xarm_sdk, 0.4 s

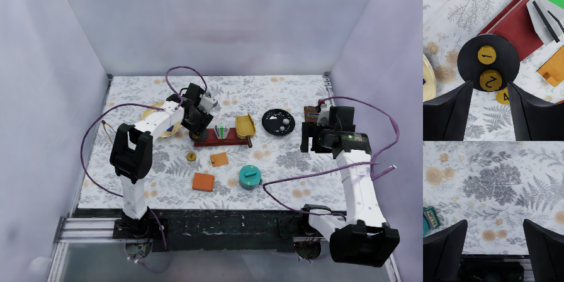R 244 -324 191, 57 -1 -82, -2 -100 -1, 72. L 379 100 88, 30 -25 -92, -65 -76 0, 45. Camera -174 26 968, 50 1 -87, -1 -100 -2
right.set_servo_cartesian([244.3, -323.5, 190.9, -179.4, -35.1, -1.6])
right.set_gripper_position(666)
left.set_servo_cartesian([379.2, 100.3, 88.4, 179.9, -22.9, -40.4])
left.set_gripper_position(412)

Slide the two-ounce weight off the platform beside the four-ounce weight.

right.set_servo_cartesian([244.3, -323.5, 190.9, -179.3, -34.9, -1.6])
right.set_gripper_position(658)
left.set_servo_cartesian([375.9, 102.9, 71.1, 179.8, -21.7, -40.6])
left.set_gripper_position(423)
